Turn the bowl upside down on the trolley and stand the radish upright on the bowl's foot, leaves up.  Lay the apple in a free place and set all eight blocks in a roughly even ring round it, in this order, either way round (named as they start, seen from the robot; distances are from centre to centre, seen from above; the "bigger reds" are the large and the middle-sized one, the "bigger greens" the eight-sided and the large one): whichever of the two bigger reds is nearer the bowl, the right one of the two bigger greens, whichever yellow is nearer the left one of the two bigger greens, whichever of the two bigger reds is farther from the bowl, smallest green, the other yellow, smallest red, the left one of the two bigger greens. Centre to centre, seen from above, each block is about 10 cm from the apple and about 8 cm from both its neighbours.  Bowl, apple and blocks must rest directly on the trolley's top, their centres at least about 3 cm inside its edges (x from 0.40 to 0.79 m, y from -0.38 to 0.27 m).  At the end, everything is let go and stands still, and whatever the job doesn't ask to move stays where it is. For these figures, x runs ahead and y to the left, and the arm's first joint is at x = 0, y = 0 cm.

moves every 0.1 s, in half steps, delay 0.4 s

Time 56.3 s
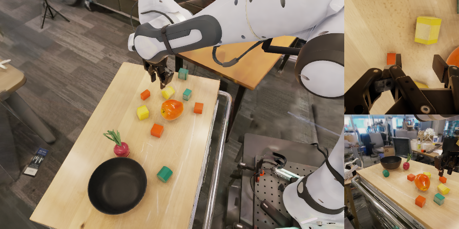C554 R484664403498600499573501432047e569558329

R470510504501506498500
R472510503500506500500
R472510503500506500500
R472510503500506500500
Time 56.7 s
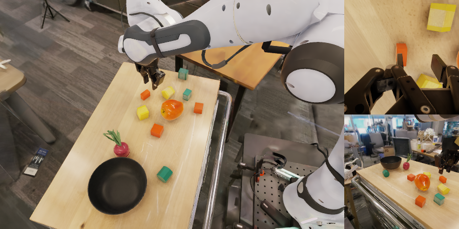C554 R478665402499600500574500432045e565561329

R477510503500508500500
R481508503500508500500
R488508503500508500500
R490506502500508500500
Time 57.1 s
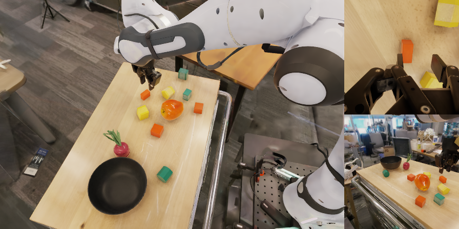C554 R475665402500600500574500433045e563563330

R493506501500508500500
R493504501500506500500
R495504502
R497504503
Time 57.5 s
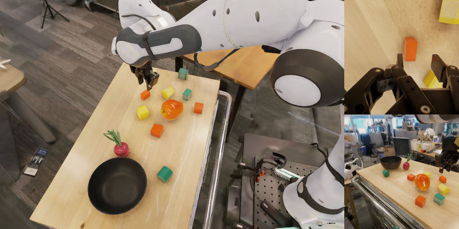C554 R473666402500600500574500433045e562565330

R500502504
R502500505
R503500503
hold
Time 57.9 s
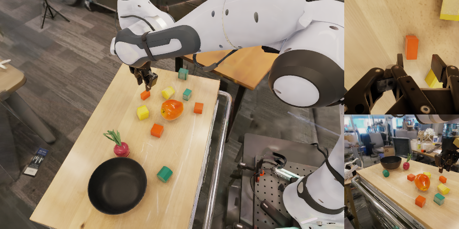C554 R472666402499600500572500431045e562565331

hold
hold
hold
hold
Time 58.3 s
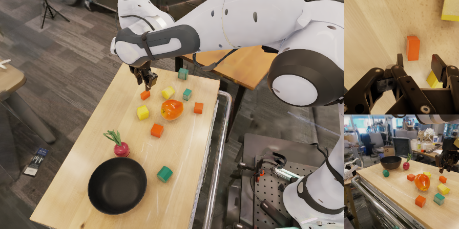C554 R472667402499600500572500430045e562565331

hold
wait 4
R500518500
R500538500
R500554500
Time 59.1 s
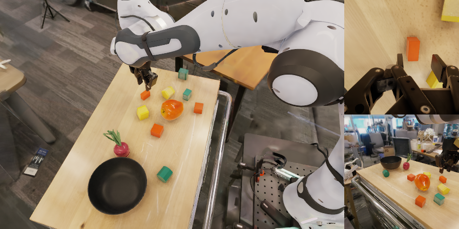C554 R472667403500600500572500431045e561566331

R497566501
R497558503
R497548503
R497536503
R497528503
R495520502500502504482
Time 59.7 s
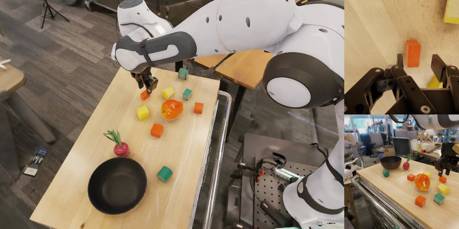C554 R473673402502600500572499431045e560567332

R496514500499502506482
R496510500499502506467
R496510500499502506477
R496510500499502506476
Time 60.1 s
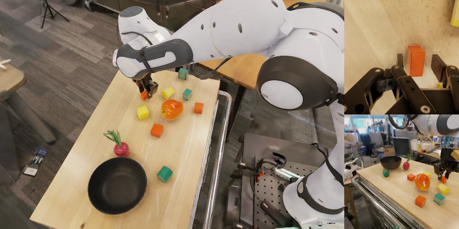C554 R473679403502600500572498431044e558569333

R496510500499500506481
R496504500499500506481
R496496500499500506481
R496468500
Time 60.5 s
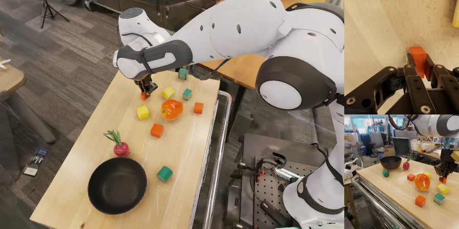C554 R473679403502600500572498431019e558570333

R496438500
R496440498
R502452496
R506472496
R506488496
R508494497
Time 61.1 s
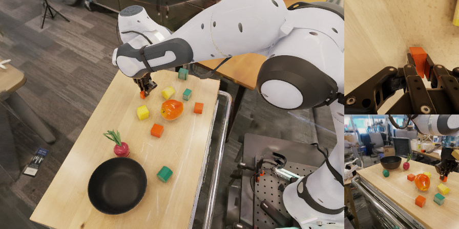C554 R472676403501600500572499431019e558569333

R506496496
R506496496
R504496495
R504496495
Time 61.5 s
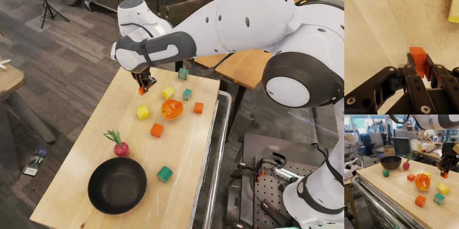C554 R471672403500600500572500431019e560567332

R504498495
R502500496
hold
hold
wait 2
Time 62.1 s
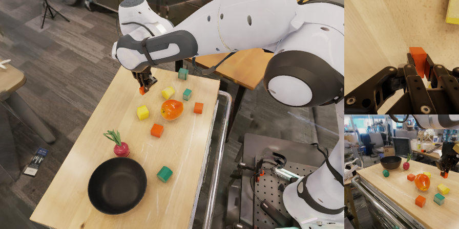C554 R472671403500600500572500431019e561567332

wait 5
R514488484500502500490
R527476468
R527476468
R531494464502504501490
R533512466503506499490
R534526469503506499490
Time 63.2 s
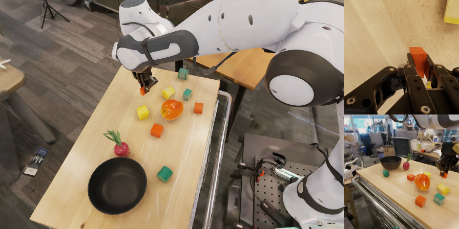C554 R473671401500600499572499431019e562565332

R528526477503506499490
R519524487504508500490
R511520494504508500490
R508518497504506500490
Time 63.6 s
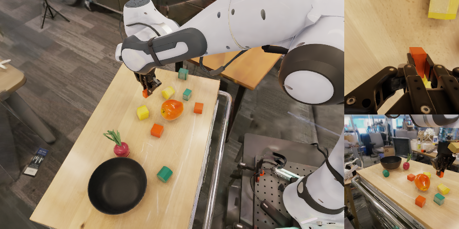C554 R476670397499600498573499431019e565562330

R505514498503506499490
R503514499503506499490
R500516500503506499490
R497520501503506499490
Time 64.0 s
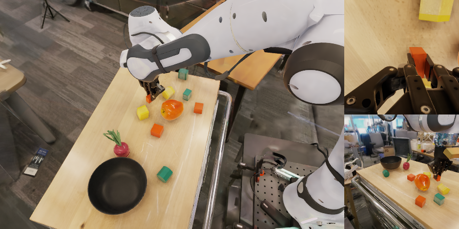C554 R479675395499600498572499431019e565561329

R497520503503506499490
R494516504503506499490
R493512506504506500490
R493510506504506500490
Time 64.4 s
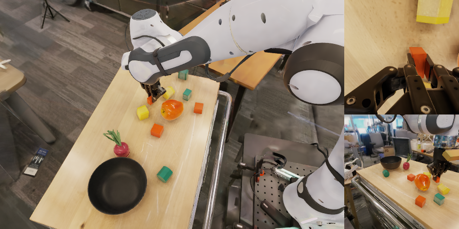C554 R480676394500600498572499431019e565561329

R493510506503506499490
R493510506503506499490
R493508506503506499490
R496506505
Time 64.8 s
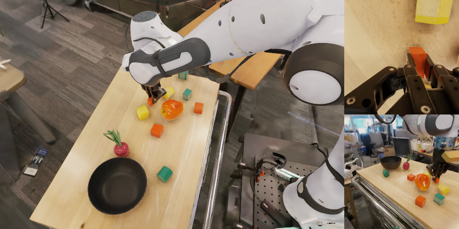C554 R480677394499600498572499431019e565561329

R496504505
R498500505
R498498505
R499496506
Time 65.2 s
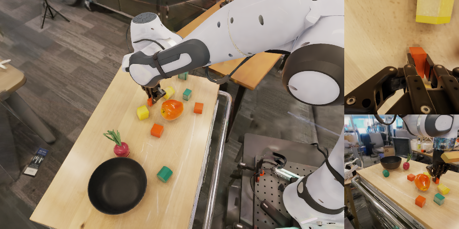C554 R480678394499600499571500429019e565561329

R499498506
R500498504
hold
hold
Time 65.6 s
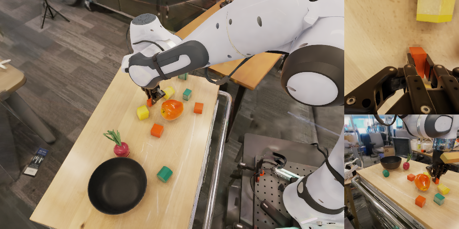C554 R479679394499600499570500429019e564562329

hold
R504500500
hold
hold
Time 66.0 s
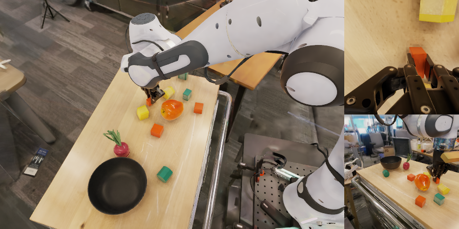C554 R479679395499600500570501429019e564562329

hold
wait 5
R500498500500498500524
R500498500500498500524
R500472500500500500524
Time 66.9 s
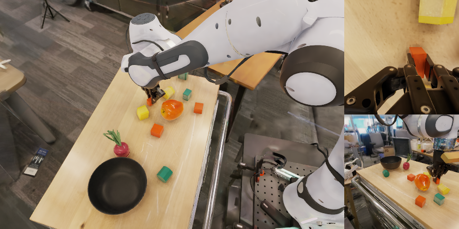C554 R479679395500600500570500429019e564562329

R500448500500500500515
R491428481500514500514
R482414461500528500508
R477432444499534502519
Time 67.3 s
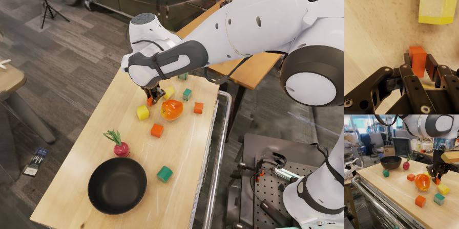C554 R479678395500600500570500429037e565562328

R477456439499532502513
R482480446500528500510
R490492458500522500500
R496498470500518500500
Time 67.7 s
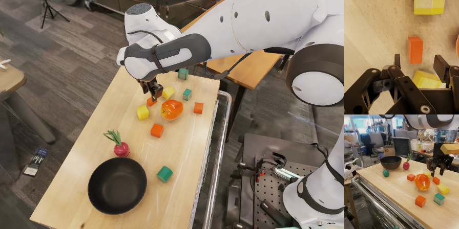C554 R476668392500600500563500422054e566560327

R500500476500514500500
R503502479500512500500
R503504479500512500500
R501506478500512500500
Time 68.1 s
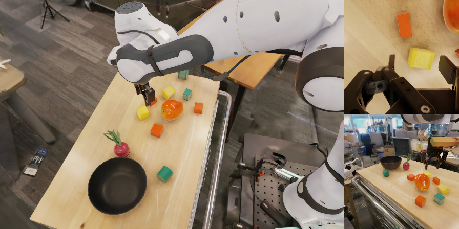C554 R472666385500600500553500415065e566559324

R501508478500512500500
R502508481500510500500
R504506486500506500500
R506506492
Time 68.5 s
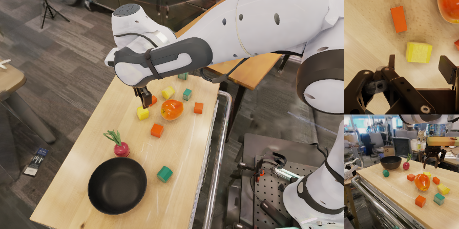C554 R471666383500600500549500413065e566559323

R507506494
R506506496
R506506496
R506504496
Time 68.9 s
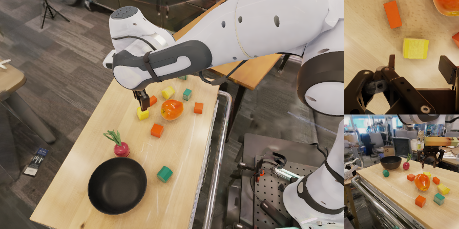C554 R470666380500600500546500411065e566559322

R503502497
hold
hold
R500496500
R501496498
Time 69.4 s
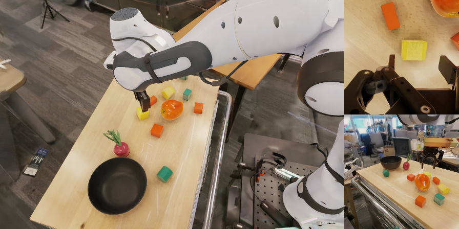C554 R471667380501600499545499411065e566559322

R501496498
hold
hold
hold
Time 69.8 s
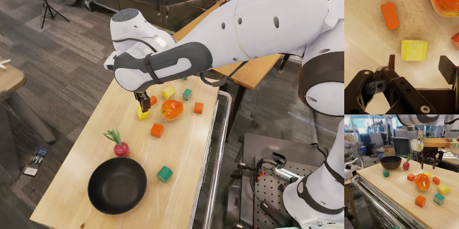C554 R471667380500600500545500411065e566558322

hold
hold
R499520502
R499540502
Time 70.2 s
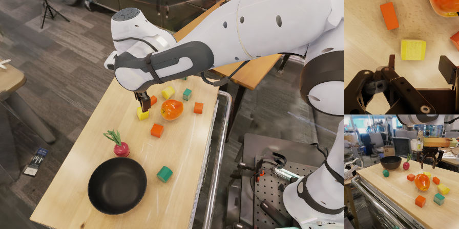C554 R471667380500600500545500411065e567558322

R499556502
R496566500
R491560500
R489552500
R487542501
R487536501
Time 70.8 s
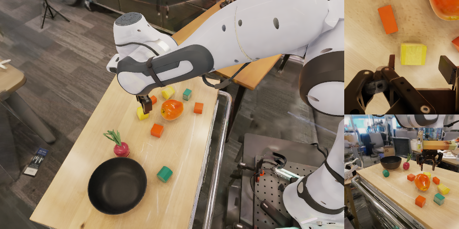C554 R472671380500600500545500411065e566558322

R487528499497502503482
R487522499497502503482
R487518499497502503467
R486516498495502502477
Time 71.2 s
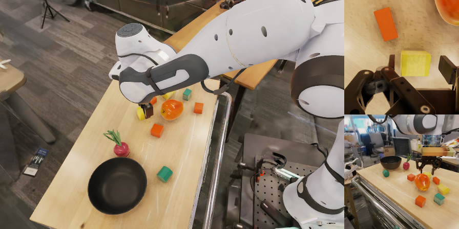C554 R473677380501600501545501411065e564560322

R486516496495502502468
R486516496495502502471
R486510496495502502461
R486502496495502502461
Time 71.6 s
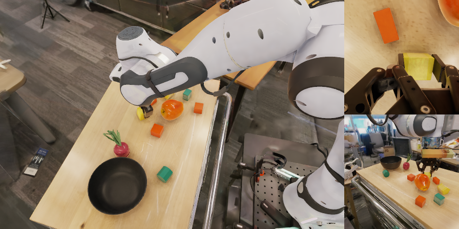C554 R473679380501600502545501411040e563561323

R486474496495502502461
R486444496
R488446497
R493458497
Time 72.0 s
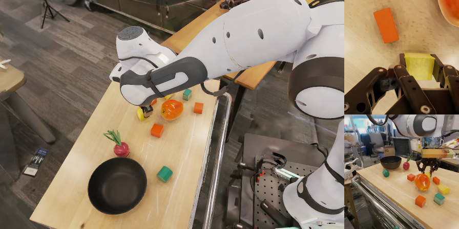C554 R473679380501600502545501411040e563560323

R497478497
R499492497
hold
hold
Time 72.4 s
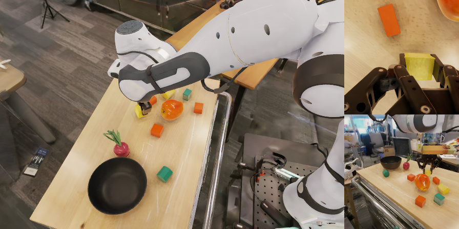C554 R471674380499600502545502411040e565559322

R493498501
R492500503
R491504500
R494506499
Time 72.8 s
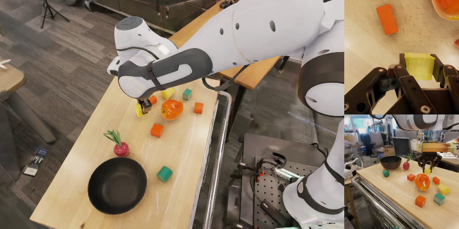C554 R472672380500600501544501410040e566559322

R494508499
R496506498
R496502498
hold
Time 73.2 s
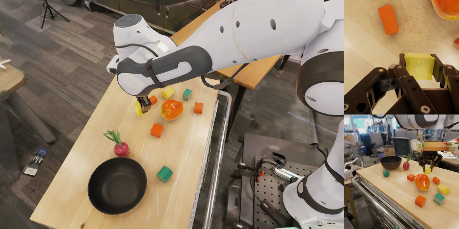C554 R472671380500600500544500410040e566559323

hold
hold
hold
hold
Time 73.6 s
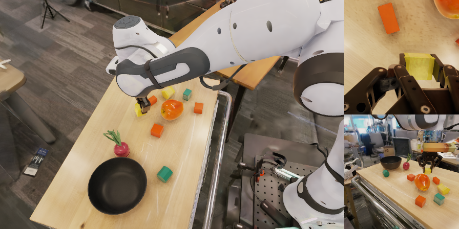C554 R471672380500600500544500410040e565559323

R502466501
R502432501
R525408494
R550396487500498500490
R581418481
R604444478503496497490
